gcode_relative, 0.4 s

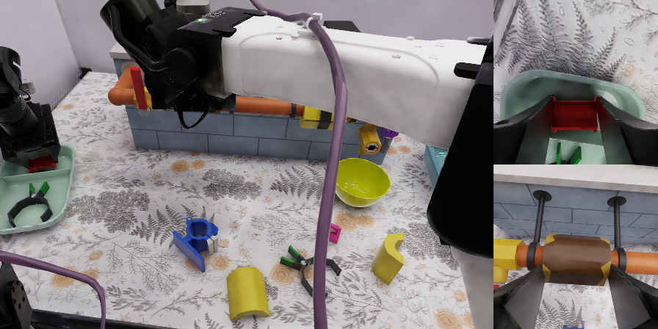R 350 121 222, 90 7 -44, 11 -99 5, 71. L 358 478 20, 38 24 -90, 54 -84 0, 48. Camera -113 2 519, 72 5 -69, 11 -99 4

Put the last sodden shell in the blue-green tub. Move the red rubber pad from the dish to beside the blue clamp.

T1 G91 G1 X-1.1 Y0.8 Z4.1 A-0.5 B-1.0 C0.0 S30.9
T2 G91 G1 X0.5 Y0.7 Z3.9 A0.0 B-0.2 C0.2 S6.4
